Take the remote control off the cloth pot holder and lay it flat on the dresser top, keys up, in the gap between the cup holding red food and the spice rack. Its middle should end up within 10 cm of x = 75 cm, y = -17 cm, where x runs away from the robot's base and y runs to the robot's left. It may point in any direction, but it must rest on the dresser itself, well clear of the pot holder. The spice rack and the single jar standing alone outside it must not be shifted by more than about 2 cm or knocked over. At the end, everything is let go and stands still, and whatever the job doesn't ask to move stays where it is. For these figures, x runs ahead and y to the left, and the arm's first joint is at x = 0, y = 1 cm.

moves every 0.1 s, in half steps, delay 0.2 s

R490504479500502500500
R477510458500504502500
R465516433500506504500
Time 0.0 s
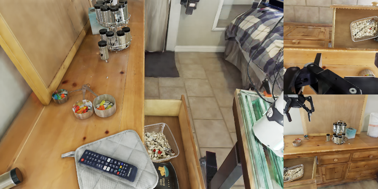C544 R535560413491600499504500400087e643487349

R454520416500508506500
R455520414499510508500
R455520412499510508500
R457520410499512510500
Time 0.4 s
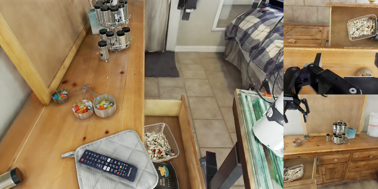C544 R531563405492600500502500400087e643487349

R461518415499512510500
R463518413499512510500
R463520413499512510500
R464520417499510510500
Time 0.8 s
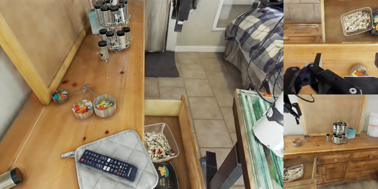C544 R524566393490600501498501400087e642487348

R464522415499510510500
R463524413497510510500
R462524417497510508500
R461526415497512508500
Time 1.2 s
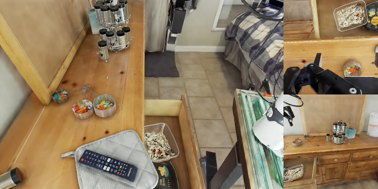C544 R519570381488599502495502400087e641487347

R459530415497512508500
R458530419497512508500
R456534418497512508500
R456534418498512506500
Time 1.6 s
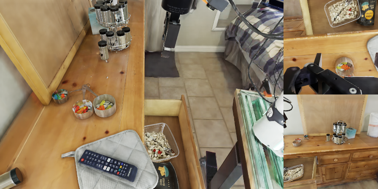C544 R514574369485599503491502400087e640486346

R458534421498510506500
R456536418498510506500
R454536416498510506500
R456536420498510506500
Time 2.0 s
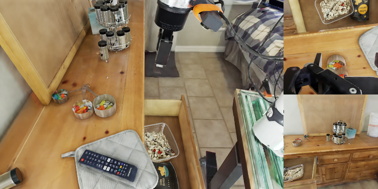C544 R508578358483598505487502401087e636485345

R456538418498512506500
R452538420498512506500
R454534424498510506500
R450536424500510506500
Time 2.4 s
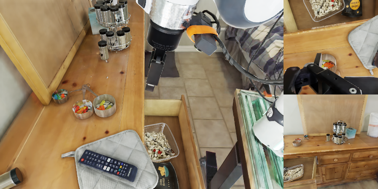C544 R503584346481598505483502402087e630485344

R448536426500510506500
R447536430500510506500
R445540428500510504500
R444542425502510504500
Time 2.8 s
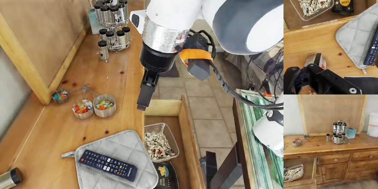C544 R498590335479598505478501402087e623484344

R445540430502510504500
R443544427500510506500
R441548427500510506500
R443548431500510506500
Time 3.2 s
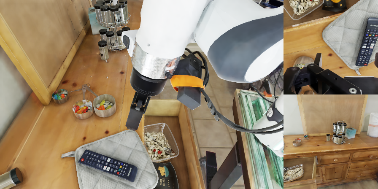C544 R493596325478597507475501403087e613485343

R447548436498506504500
R450544444
R453536454
R459530463
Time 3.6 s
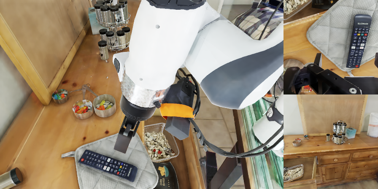C544 R487604316476597508471501404087e603487344

R464522467
R470518474
R474514478
R475512480
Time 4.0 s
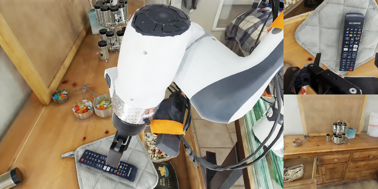C544 R483609311477597507471500404087e595489344

R475510482
R475510482
R477512482
R479508486
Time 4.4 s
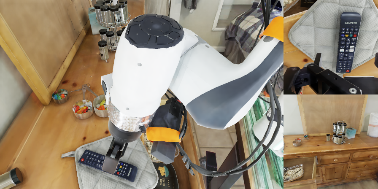C544 R482611309477597507471500404087e591490344

R483504491
R484500495
R486496495
R486496497
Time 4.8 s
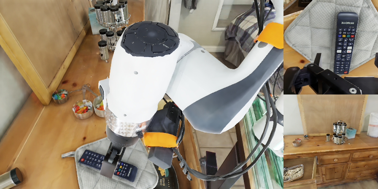C544 R481613308477597507471500404087e589491344

R488496497
R490498497
R492500497
R496500500
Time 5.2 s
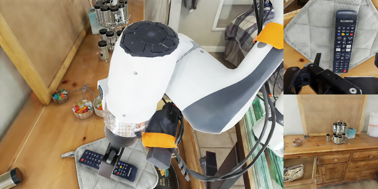C544 R480612307476597507471500404087e589491344

hold
hold
hold
hold
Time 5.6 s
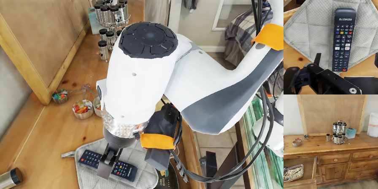C544 R479612307475597507470500404087e588492344

hold
R496516502502502500500
R490534503
R484554503
R480570502498504500500
R478572502
R478568502
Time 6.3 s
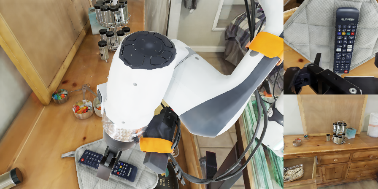C544 R478618308475596509470501405087e585493344

R480556500
R482546501
R486534499
R488526499
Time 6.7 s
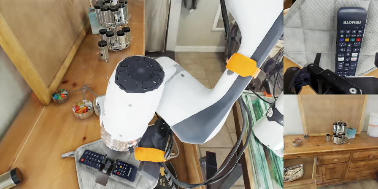C544 R476626309475597508469500405087e578497344

R490516499
R492508497
R494502498
R496498500
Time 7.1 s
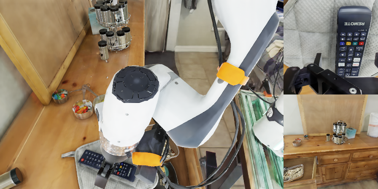C544 R474631309476597508469500405087e575499344

hold
hold
R498498500500500500460
R500500500500500500460
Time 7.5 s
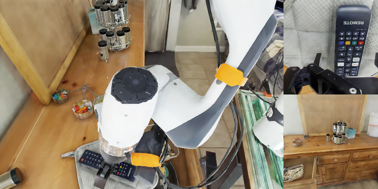C544 R474631309475597508468500405087e575499344

R500500500500500500460
R502500500500500500460
R502500500500500500460
R500500500500500500460
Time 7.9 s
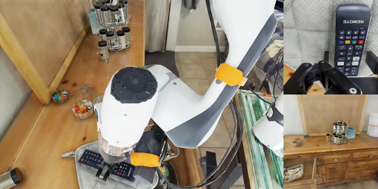C544 R474631309475597508468500405058e575499344

R502500500500500500460
R502500500500500500460
R502500500500500500460
hold
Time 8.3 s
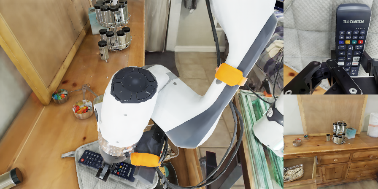C544 R474631309475597508468500405044e575499344

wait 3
R502478500
R502454500
R500418504
R501382508
R504368524
R509366541504498494490
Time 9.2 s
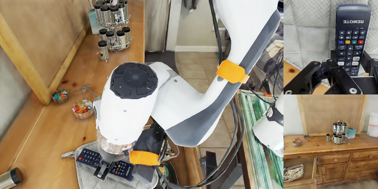C544 R472627308474596507468498405044e577498344

R515404537504498494490
R518442525503498492490
R521476512501496492490
R522494504501496492490
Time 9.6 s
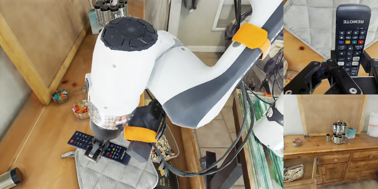C544 R470610312472596508467499406044e585493345

R522496504501496492490
R520496504501496492490
R516494505500498494490
R512492505
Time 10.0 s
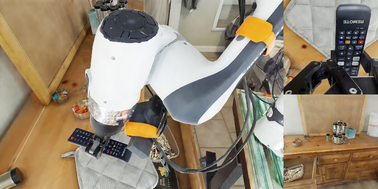C544 R471609312474596508467499405044e586492345

R508490505
R506492502
R504496502
hold
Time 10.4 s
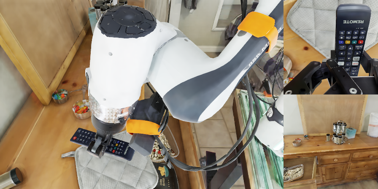C544 R473609313476597508468500405044e587492345

hold
hold
hold
hold
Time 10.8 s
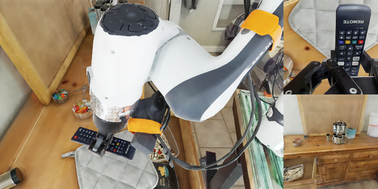C544 R473608313476597509468501405044e588492345

R496500498
R496500498
R496500498
R496500498
R496500498
R496500498
R496500498
R496500498
R496500498
R494500526
R492500554
R489500583500502500490
R490500600500502500490
R493500590
R497500586498502502490
R499500584
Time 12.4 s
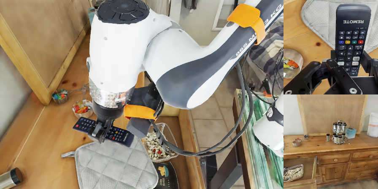C544 R471608324477597510466501406044e588492347

R501498588
R501498594500500504490
R500500598
R501500596500502504490
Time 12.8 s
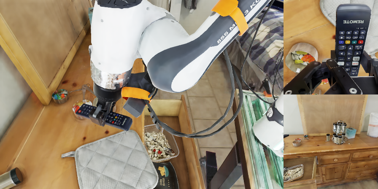C544 R470608337477597510464501407044e588492350

R501502594
R499502594
R499502592500500502490
R497504594
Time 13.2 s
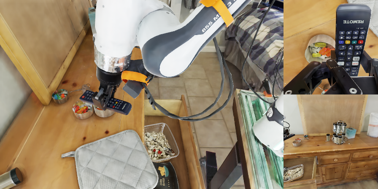C544 R469608352477597510462501408044e588491353

R495506594500500502490
R491508594498500502490
R487510593498502502490
R481514595
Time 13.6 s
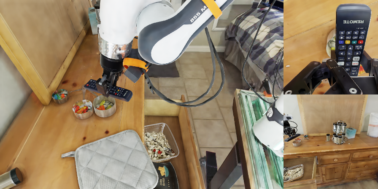C544 R469608367478597511460501408044e589492356

R477516594
R475520594500500504490
R472522596
R474524596500502502490
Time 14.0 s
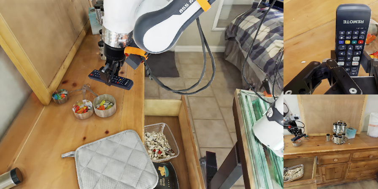C544 R469609383478597511458501409044e588492359

R472526596
R472526598
R472528596498500502490
R470532598
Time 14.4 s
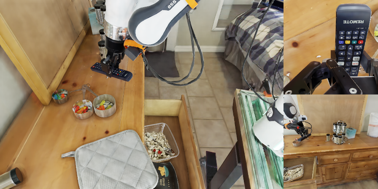C544 R468610395478597512456501410044e585494363

R470534598
R468536598
R462542595
R457548593
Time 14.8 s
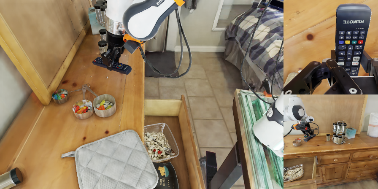C544 R467613409478597511455500411044e581498368

R458548579
R449560564
R442572552
R441578540
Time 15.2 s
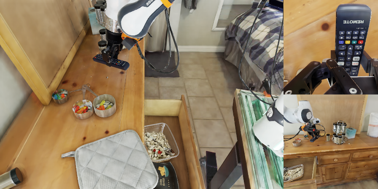C544 R463617422477597511455500411044e576503374

R445582532
R458574525
R468564520
R477546514
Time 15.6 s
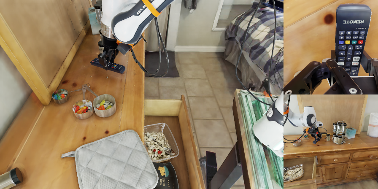C544 R458628426478597510455499411044e569511379

R481532511
R485520511504496502490
R487514509504496502490
R489512509
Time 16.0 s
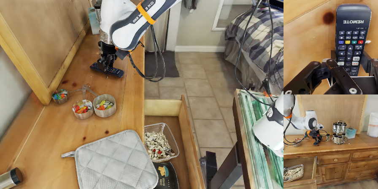C544 R456632427478597510455499411044e567514380

R489512509
R489512509
R489514509
R491514507504498502520
R494510506502500500520
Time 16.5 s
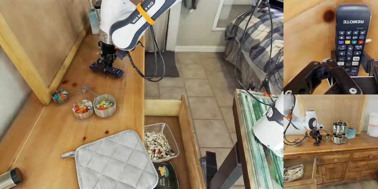C544 R456632427478597510456499410044e566515380

R498510502502500500520
R500508500500500500512
hold
hold
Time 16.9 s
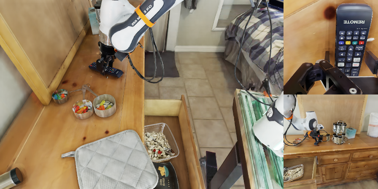C544 R454634428477597511456500410063e565516380

R502494500
R502494500
R502496500
R504496498
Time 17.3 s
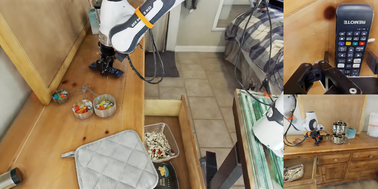C544 R454634428477597511457500410064e565516380

R504498498
R504498498
R508476497500500498524
R515456493500500498524
R525416490500500498521
R537384483498500498511
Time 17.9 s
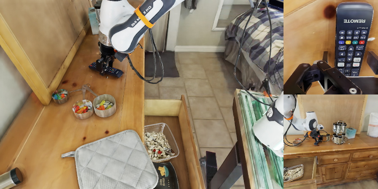C544 R454633428476596511457500410072e565516380

R550364474
R561354469496500496500
R557396468496500494500
R548442472496500494500
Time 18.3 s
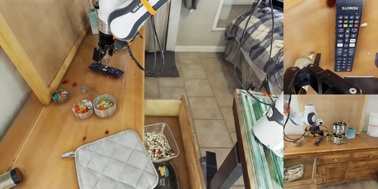C544 R454618429475596513456500410088e570510377

R538484475496498494500
R528506480494498494500
R523512482494500496500
R517506485494500496500
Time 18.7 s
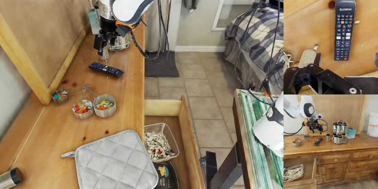C544 R458607427475596513456501410088e576503374

R515502487
R511496493
R506492496
R504494498
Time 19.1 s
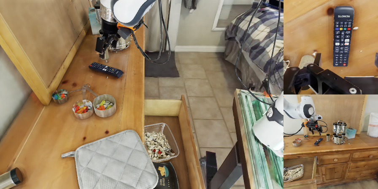C544 R460609426477597511456500410088e576503374

R502496500
hold
hold
hold
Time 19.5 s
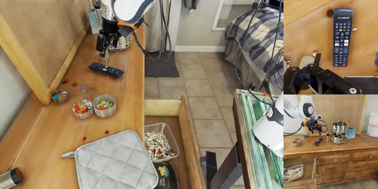C544 R461608425477597511456500410088e577502374

hold
hold
hold
hold
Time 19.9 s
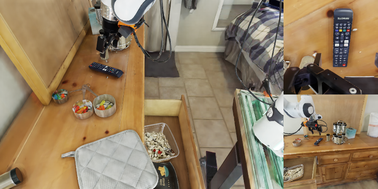C544 R461608425477597511456500410088e577502374

hold
hold
hold
hold
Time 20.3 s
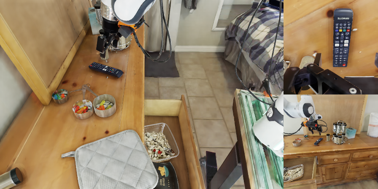C544 R461608425477597511456500410088e577502374

hold
hold
hold
hold
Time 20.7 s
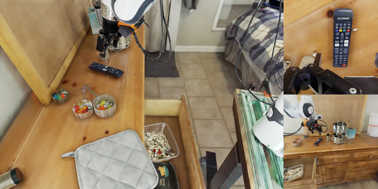C544 R461608425477597511456500410088e577502374

done
